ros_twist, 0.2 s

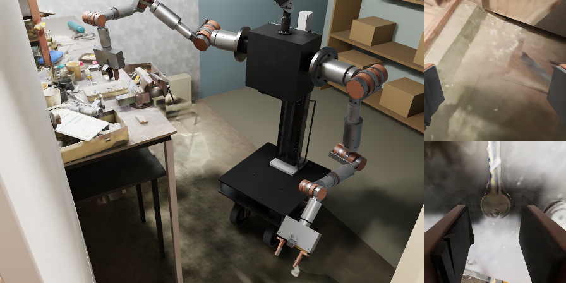R 591 -637 28, -10 -2 -99, 20 -98 0, 31. L 657 460 -386, 73 1 -68, 1 -100 0, 72. Base. Head -40 35. Camera 1556 873 788, -62 -55 -56, -66 75 0

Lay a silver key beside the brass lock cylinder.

right_twist: {linear: {x: -0.002, y: 0.002, z: -0.034}, angular: {x: 0.00, y: 0.00, z: 0.00}}
right_gripper: {position: 0.031}
left_twist: {linear: {x: 0.000, y: 0.000, z: 0.000}, angular: {x: 0.00, y: 0.00, z: 0.00}}
left_gripper: {position: 0.072}
cmd_vel: {linear: {x: 0.000, y: 0.000}, angular: {z: 0.00}}
head: {pan: 0.00, tilt: 0.00}
